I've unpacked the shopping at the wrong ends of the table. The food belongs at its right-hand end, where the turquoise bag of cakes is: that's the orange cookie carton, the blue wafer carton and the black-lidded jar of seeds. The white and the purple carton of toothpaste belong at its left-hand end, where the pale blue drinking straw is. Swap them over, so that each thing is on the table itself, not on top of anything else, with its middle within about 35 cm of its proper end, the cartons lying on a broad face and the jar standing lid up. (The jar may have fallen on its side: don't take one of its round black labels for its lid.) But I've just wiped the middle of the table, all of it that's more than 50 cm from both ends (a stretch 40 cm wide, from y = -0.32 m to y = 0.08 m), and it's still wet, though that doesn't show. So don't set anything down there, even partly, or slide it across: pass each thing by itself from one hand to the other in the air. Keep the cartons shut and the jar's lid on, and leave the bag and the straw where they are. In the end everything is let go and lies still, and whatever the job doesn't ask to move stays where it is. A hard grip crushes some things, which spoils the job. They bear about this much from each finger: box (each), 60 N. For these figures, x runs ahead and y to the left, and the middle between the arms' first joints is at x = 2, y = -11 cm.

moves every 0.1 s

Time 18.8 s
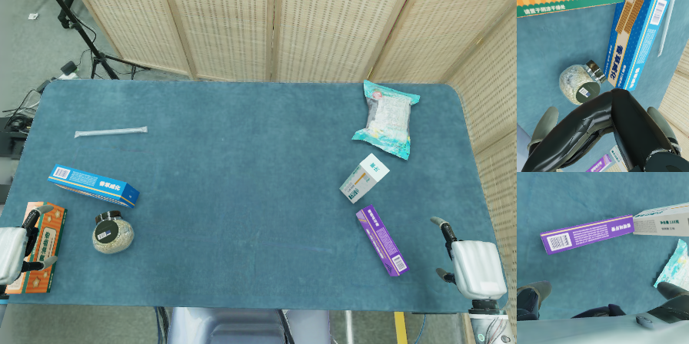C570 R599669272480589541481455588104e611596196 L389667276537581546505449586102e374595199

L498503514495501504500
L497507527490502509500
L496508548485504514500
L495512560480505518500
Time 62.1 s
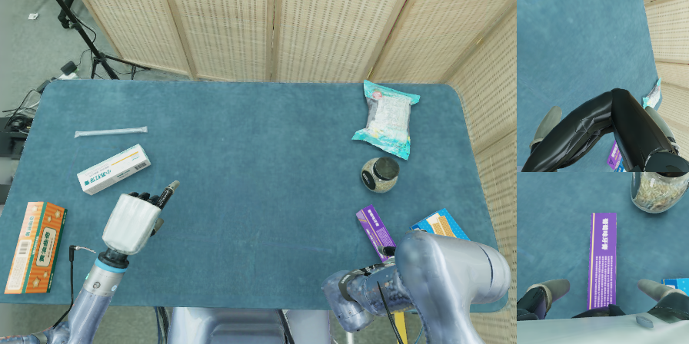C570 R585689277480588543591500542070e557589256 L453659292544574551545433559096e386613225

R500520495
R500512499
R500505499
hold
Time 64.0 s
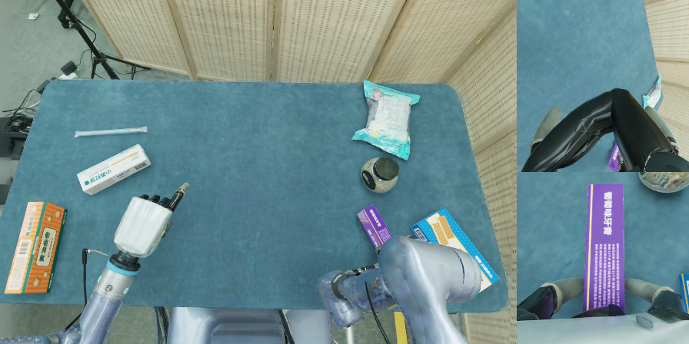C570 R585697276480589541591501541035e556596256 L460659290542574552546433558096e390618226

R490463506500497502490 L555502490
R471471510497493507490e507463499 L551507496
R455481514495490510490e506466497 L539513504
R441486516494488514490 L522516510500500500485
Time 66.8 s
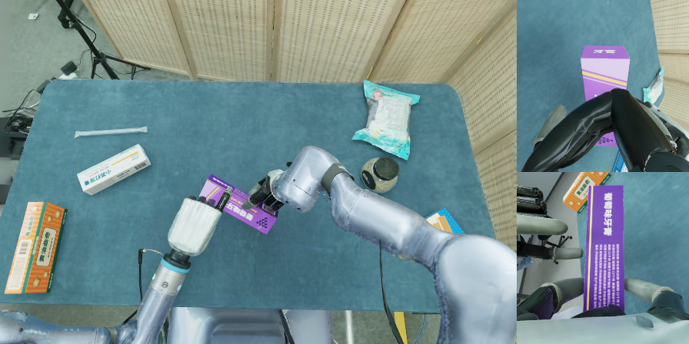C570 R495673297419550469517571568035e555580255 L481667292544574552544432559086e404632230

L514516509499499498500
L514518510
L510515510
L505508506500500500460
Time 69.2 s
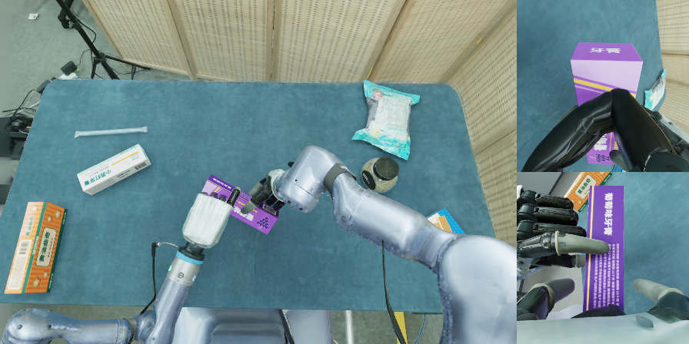C570 R496672297420550468517571569061e557578255 L485673296544574552543432560050e411636230

R518482514502500500500
R521480515504499500500
R520483512512496498500 L487504496497501501490
R517487508519493496500 L473506492494502502490
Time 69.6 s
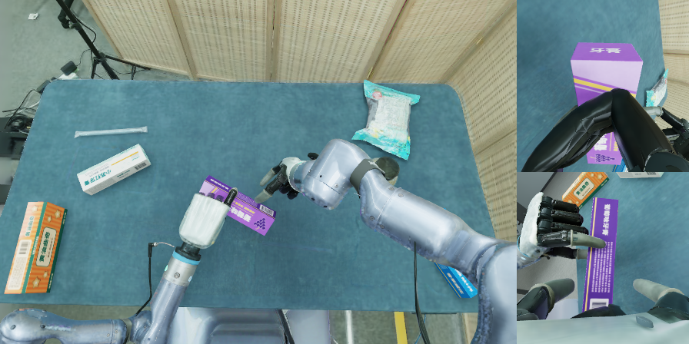C570 R504665302421555472516562577061e563573252 L482674296544575549544434561050e407633230

R517488505525489494500 L453511486489503505490
R519487505528487494500 L441513481486505506490
R519487501529485493500e525495489 L433515481486504507490
R519487499529485492500e530511492 L433515480486505508490
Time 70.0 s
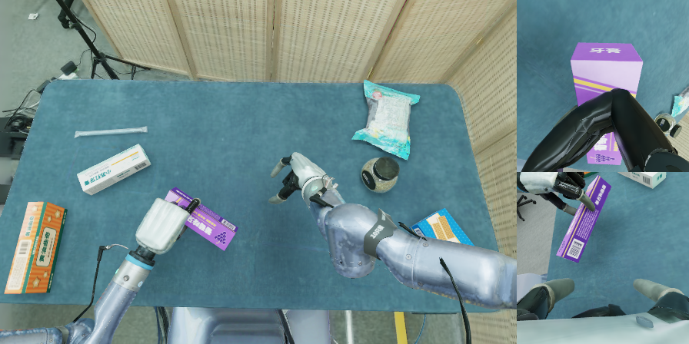C570 R511661303430569484506528596061e571568247 L458678289542586531552450569050e390616228

R520487498530486492500 L435515479486505507490
R520487497531487493500 L433515480486505508490
R519488493530488494500 L434515480486505508490
R519490490528489495500 L432514481486505508490
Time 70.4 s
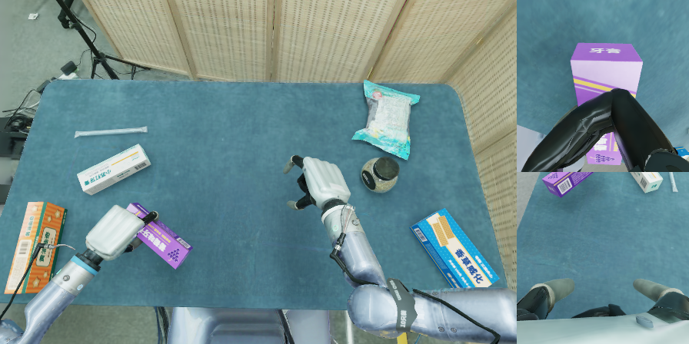C570 R518656301438579501490491599061e582578245 L435683282537592512558467574050e382599225

R519489489528489495500 L433514480486506508490
R519490487528489495500 L433514480487506509490
R518490484528489495500 L436515480487506508490
R518491482527489495500 L438514481487506507490
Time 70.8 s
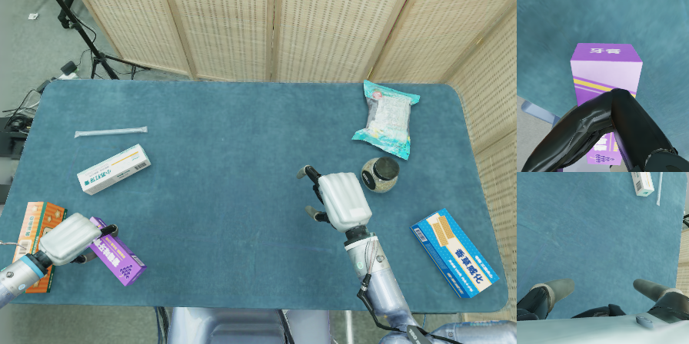C570 R526651295443578527470450581061e594594236 L405690273528595487566490574050e381592225

R516491483524490496500 L453522485490505506490
R513493484521491496500 L468531488493504505490
R509495488515493497500 L487533491496502502490
R506496491510496498500 L496531496
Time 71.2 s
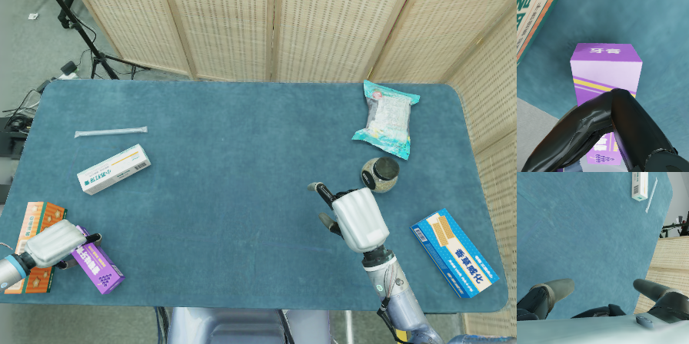C570 R531649290443572540459433562061e598601231 L393701269521595478570501572050e382601224

R503497496505498499500 L502523498
L501515499
L501507500
L501503500
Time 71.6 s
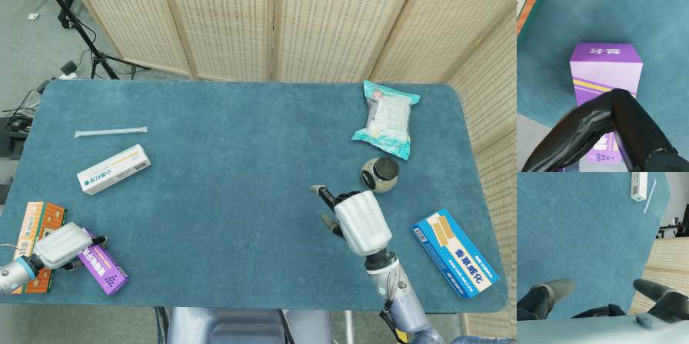C570 R532648289443571541458432560061e598602230 L393705269522595479570500572050e383608223

hold
hold
hold
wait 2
L501501499499500500540
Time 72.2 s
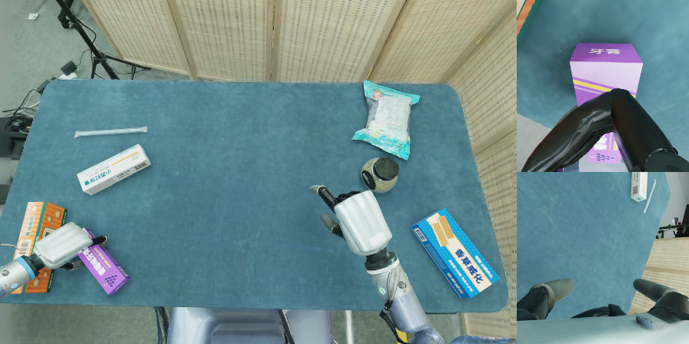C570 R532648289443571541458432560061e598602230 L393706269522595479570500572050e383608223

L501501499499500500540
L500501499500500500527
L499500500500500500507
hold
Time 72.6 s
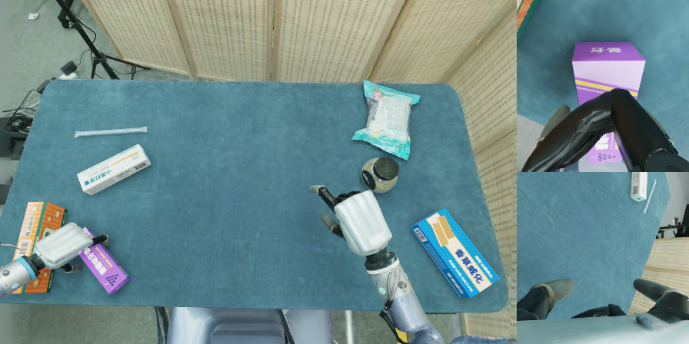C570 R532648289443571541458432560061e598602230 L393706269522595478569500572077e383608223

hold
hold
L499491501
L497483502
L494471505500499500500
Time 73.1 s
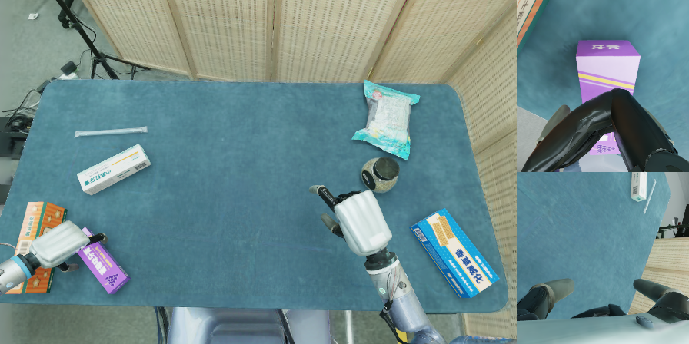C570 R532648289443571541458432560061e598602230 L393701269522595478569500572077e382603224

L492463506500497500500
L489466506501489501500
L488474503500482501500
L487482500499475500500
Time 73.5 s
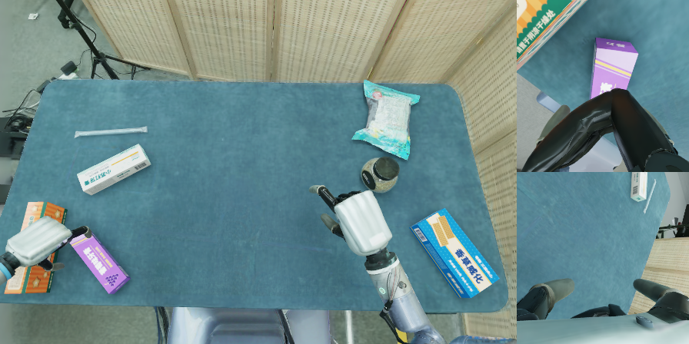C570 R532648289443571541458432560062e598602230 L389689271525595482555501583077e380587223

L485485501500471501500
L484487498499469501500
L484487498499468500500
L484488499499468500496
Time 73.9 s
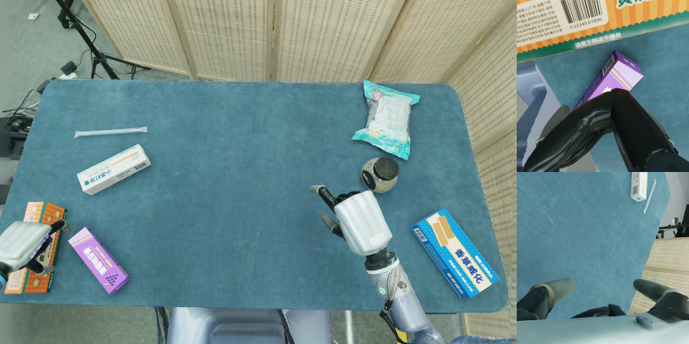C570 R532648289443571541458432560062e598602230 L383684270528596494516502599077e380576219

L485489499499468500500
L486489499500467500500
L486489499501468500500
L486490500500468500500
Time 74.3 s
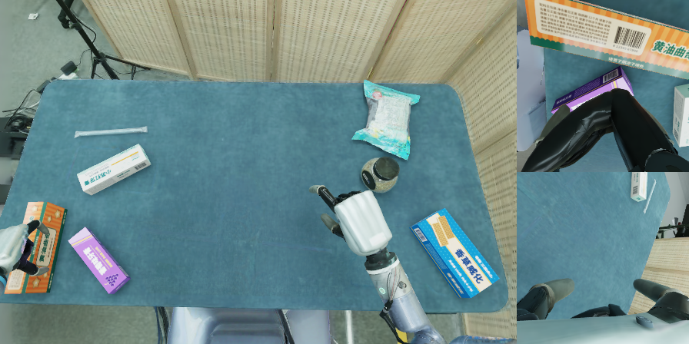C570 R532648289443571541458432560062e598602230 L377680269527596505470503595077e381573220

L485491500500468500500
L488492500501469500500
L488494499500469501500
L488495499499469501500
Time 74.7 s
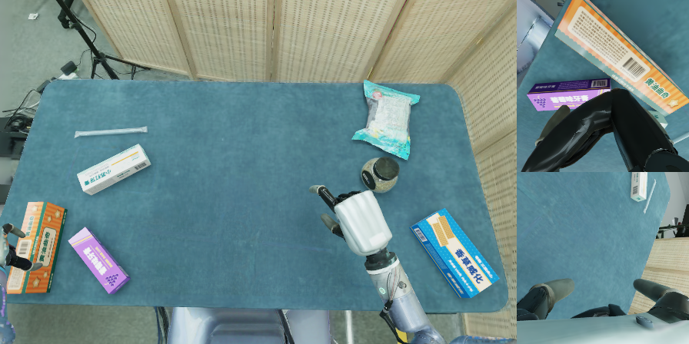C570 R532648289443571541458432560062e598602230 L371677268521597516432502573077e386573229

L488495499500469500500
L488495499500469501500
L488496499500470501500
L490497500500470500500
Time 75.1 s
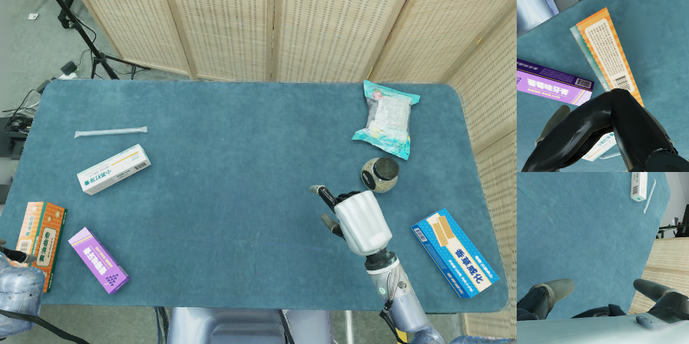C570 R532648289443571541458432560062e598602230 L365675268510597523407501537077e392574237

L489497499500470500500
L492499499500474500500
L493501498500478500500
L496514499500485500500
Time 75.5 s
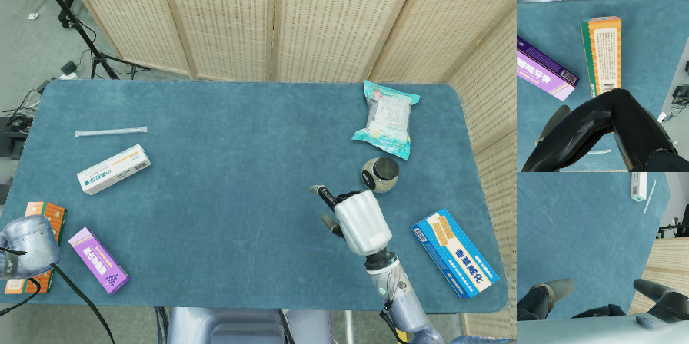C570 R532648289443571541458432560062e598602230 L361674267502597524400500505077e396577241

L497525500500490500500
L500527498499495500500
L501522498
L501513499
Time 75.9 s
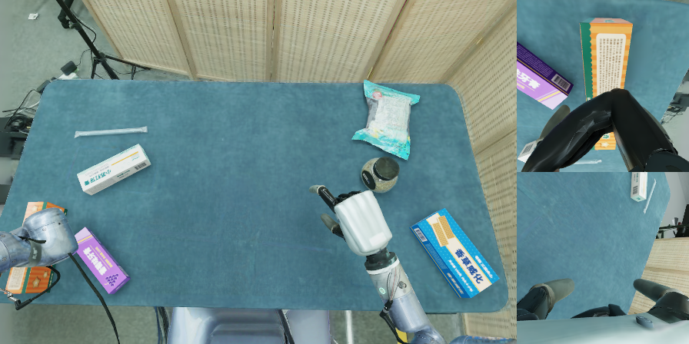C570 R532648289443571541458432560062e598602230 L360684268499597524400500496077e398587244

L500504499
hold
hold
L499511499
L499523499
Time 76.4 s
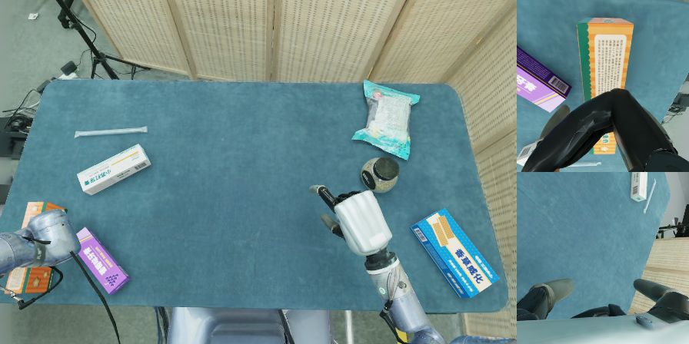C570 R532648289443571541458432560062e598602230 L360687268499597524400499496077e398590245

L500525499
L500521499500501499500
L499511500500501500460
L500504499500500500460
